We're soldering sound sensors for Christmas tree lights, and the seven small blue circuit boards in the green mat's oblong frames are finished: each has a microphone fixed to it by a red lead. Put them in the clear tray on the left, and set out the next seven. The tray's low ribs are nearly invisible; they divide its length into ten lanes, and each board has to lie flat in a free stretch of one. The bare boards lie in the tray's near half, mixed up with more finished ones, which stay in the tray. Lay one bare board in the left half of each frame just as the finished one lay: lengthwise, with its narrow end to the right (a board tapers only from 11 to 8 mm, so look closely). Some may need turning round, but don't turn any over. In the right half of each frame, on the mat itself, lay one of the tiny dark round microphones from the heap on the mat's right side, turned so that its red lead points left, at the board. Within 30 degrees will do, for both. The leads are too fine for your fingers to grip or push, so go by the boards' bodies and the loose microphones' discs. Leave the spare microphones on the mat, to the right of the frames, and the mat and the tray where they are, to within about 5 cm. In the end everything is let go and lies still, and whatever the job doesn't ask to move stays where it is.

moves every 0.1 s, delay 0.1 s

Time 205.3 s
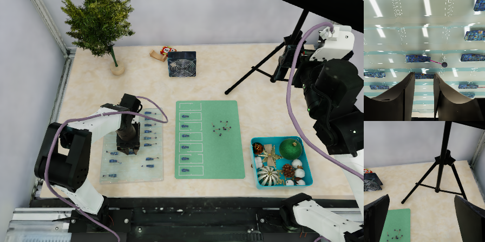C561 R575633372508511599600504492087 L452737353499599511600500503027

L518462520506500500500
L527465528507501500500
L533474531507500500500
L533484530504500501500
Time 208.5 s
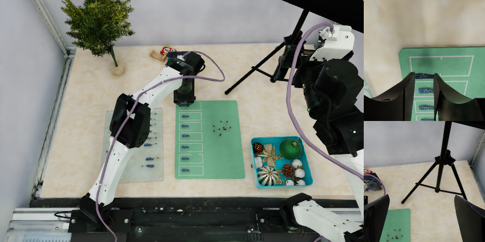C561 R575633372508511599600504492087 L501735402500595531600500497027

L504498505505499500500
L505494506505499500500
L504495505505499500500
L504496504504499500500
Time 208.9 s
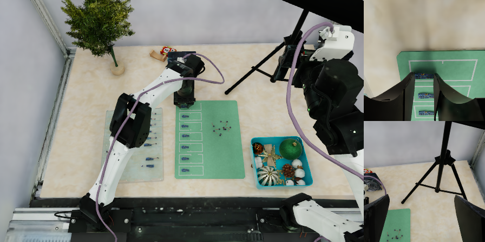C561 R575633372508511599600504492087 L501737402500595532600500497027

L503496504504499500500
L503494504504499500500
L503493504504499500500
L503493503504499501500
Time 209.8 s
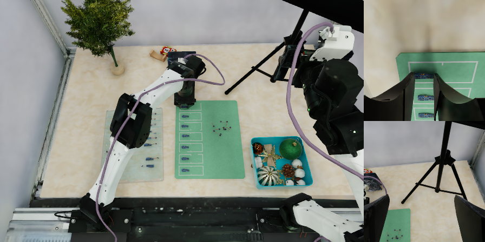C561 R575633372508511599600504492087 L501737402499594533600502497027

L503494503
L503495503
L503495503
L502495503
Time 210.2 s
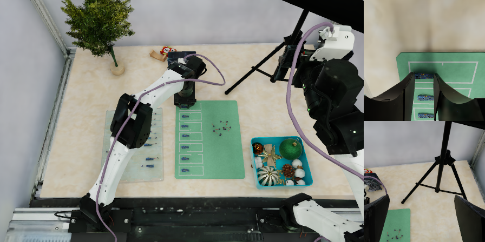C561 R575633372508511599600504492087 L501737403498594534600502498027

L502495502
L500496499
L499496498
L498496498
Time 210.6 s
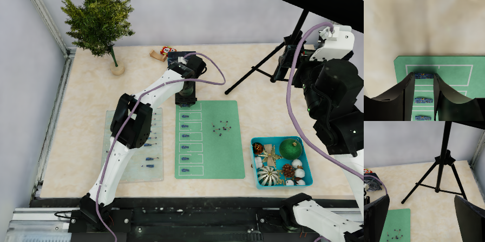C561 R575633372508511599600504492087 L502737404500593536600501499027

L499496498
L499497498
L498497498
L499497498
L499497499
L500496499
L500496500
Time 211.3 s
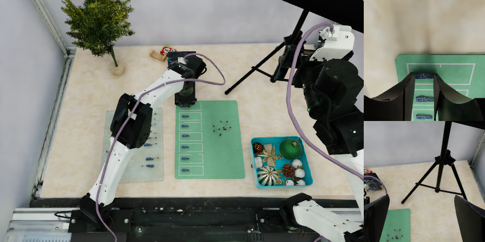C561 R575633372508511599600504492087 L501737403499594535600502499027

L501496501
L501497501
L501498501
hold
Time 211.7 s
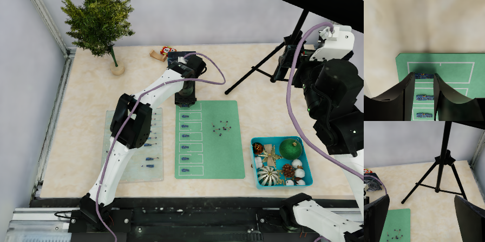C561 R575633372508511599600504492087 L501736403499594535600501499027

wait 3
L501502500
L502503501
L502503501
L502503501
L502504500
L501505500
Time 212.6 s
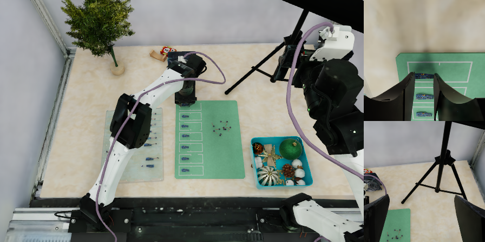C561 R575633372508511599600504492087 L502735403499594535600501499027

L501505500500500500514
L501504500500500500513
L501504500500500500511
L501504500
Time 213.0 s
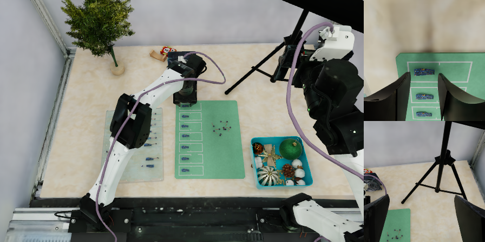C561 R575633372508511599600504492087 L502735403499594535600501499039

L501504500
L501504500
R499501500497494495460 L501498501
R498503500494488490460 L500491501
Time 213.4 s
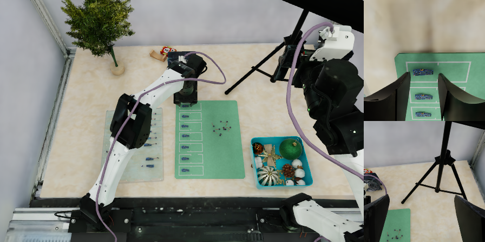C561 R575633372508511599600504492081 L502735404500593536600501498039

R496507500491483486460 L500484501
R493508500490479483470 L499481499
R487514499489477482474 L486482489496500501500
R485519498488475482487 L473484480494500503500
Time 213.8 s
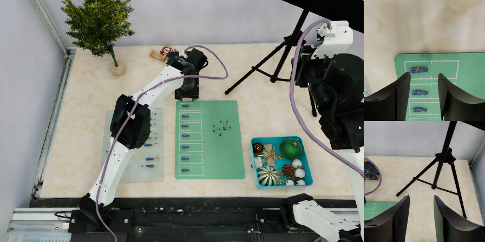C561 R576635373500517599600496500032 L504730406502592539600498498039

R484521498489477483500 L460490471493500503500
R486519498491479485500 L454484471495500502500
R486517497492481486500 L451480477
R490511497495485490500 L463482490502499498500
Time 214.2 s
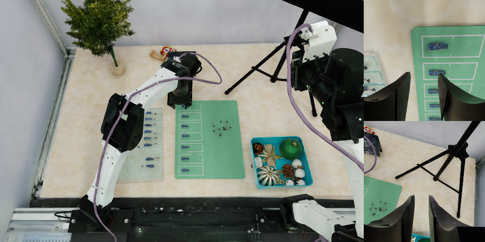C561 R573642374483530594596482523018 L495728396499595531600502497039

R491511498495487490500 L465488491502499498500
R491513498496487490500 L466493488
R490517499495486489500 L459497481
R492514499496488491500 L465494486500500499500
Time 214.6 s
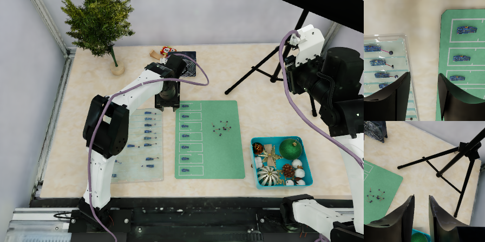C561 R571646373476537590590475535018 L484726391499595531600501498039

R491519500495487491500 L465490488
R490524500494487490500 L465491488501500498500
R489530501492486489500 L459495480
R491528500493488491500 L465495484
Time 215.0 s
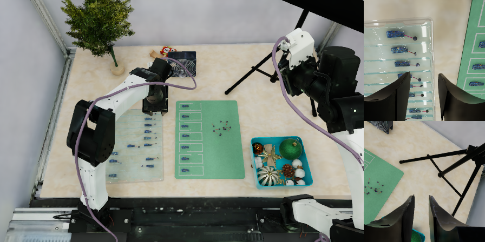C561 R569650374470542586584469545018 L474724385500595531600501499039

R490534500492488491500 L465493484499501500500
R488536499492487490500 L465493483
R486539499491486489500 L459494477
R487534499492487491500 L465495481
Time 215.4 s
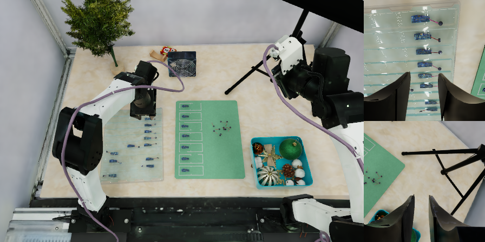C561 R567657374466549580577465553018 L464722380500595530600500499039

R486536498492487491500 L465493481498501500500
R486539498492486491500 L465494480
R483543498492485490500 L458497474496501500500
R485537499493487491500 L464498476496500500500
